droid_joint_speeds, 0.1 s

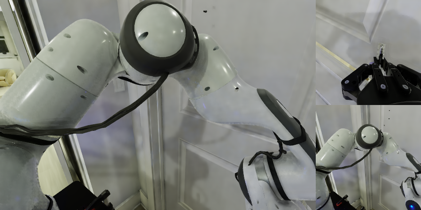R joints -20 47 -29 -110 140 126 -77, 563 -480 254, 88 -22 -42, 47 28 84, 19. Camera 9 -319 738, 75 53 -40, 57 -82 -3

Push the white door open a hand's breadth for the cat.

[-0.08, 0.03, 0.15, 0.30, -0.10, 0.27, 0.70, 1.00]
